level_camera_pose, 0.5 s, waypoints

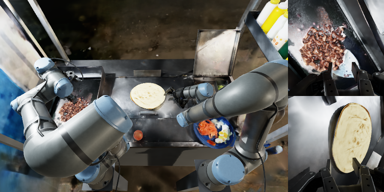R 143 901 589, -58 74 34, -64 -67 38, 46. L -449 785 492, -1 100 3, 84 3 -54, 40. Camera 1181, -2 83 55, 100 2 0
R536725397442574534436433538046 L388696373499600503584503446040

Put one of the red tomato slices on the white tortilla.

R536721397445576533434436539045 L384696373500600500586500449040
